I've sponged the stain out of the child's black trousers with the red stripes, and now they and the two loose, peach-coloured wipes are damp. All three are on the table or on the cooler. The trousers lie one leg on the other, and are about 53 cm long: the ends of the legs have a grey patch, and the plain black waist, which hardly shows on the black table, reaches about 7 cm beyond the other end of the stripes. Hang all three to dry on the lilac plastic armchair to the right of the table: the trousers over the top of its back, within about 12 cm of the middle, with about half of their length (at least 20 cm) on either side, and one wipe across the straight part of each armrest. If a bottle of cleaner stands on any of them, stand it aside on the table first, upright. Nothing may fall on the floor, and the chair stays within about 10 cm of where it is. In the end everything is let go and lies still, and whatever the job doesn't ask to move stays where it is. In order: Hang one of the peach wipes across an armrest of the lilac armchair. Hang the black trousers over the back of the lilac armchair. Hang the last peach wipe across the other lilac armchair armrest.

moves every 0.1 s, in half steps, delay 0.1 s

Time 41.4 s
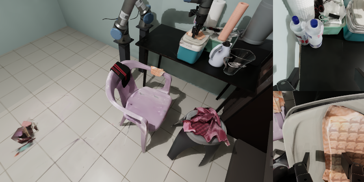C551 R623647516501600500570500571053 L615597627540587470439500420088

R501504502500500503460
R500502500500500500463
R500502500500500500478
R500502500500500500488
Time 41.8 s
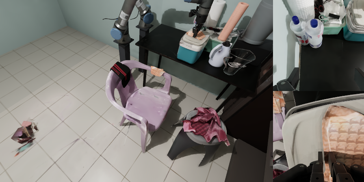C551 R623647516500600500570500571009 L615597627540587470439500420088

R500500500500500500491
R500500500500500500491
R500500500500500500491
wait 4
R501492502
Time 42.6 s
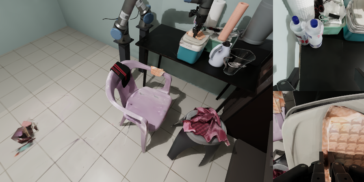C551 R623647516500600500570500571009 L615597627540587470439500420088

R503484503
R503478503
R503476503
R503484503
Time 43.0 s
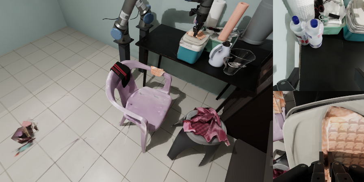C551 R624645516499600500570500571009 L615597627540587470439500420088

R501490502
hold
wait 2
R499490493500504500491
R494464474500518500491
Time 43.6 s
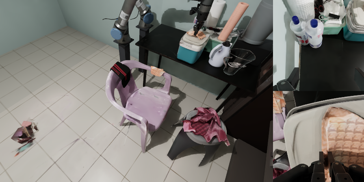C551 R624643516500600500570500571009 L615597627540587470439500420088

R487430449500538500491
R475402428500556500491
R463384417500566500491
R449374412500570500491
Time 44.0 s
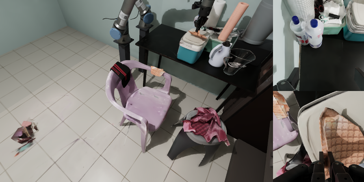C551 R620627505500600500588500547009 L615597627540587470439500420088

R440378417500570500491
R438390430500564500491
R444414447501552502491
R462446466501532502491
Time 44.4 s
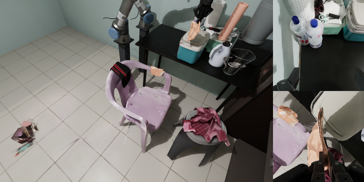C551 R609605491500600500600500508009 L615597627540587470439500420088

R483478485500514500491
R497498497
hold
hold
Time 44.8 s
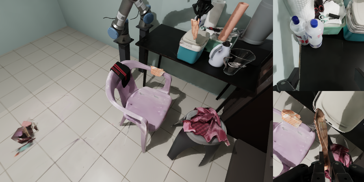C551 R607603490500600500600500502009 L615597627540587470439500420088

hold
R498504488500504500491
R489516455500516500491
R474534405500534500491
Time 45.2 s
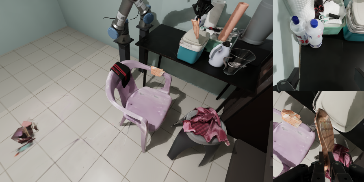C551 R606603487500600500600500499009 L615597627540587470439500420088

R453552357500554500491
R429568315500570500491
R400584285500582500491
R365600262500590500491
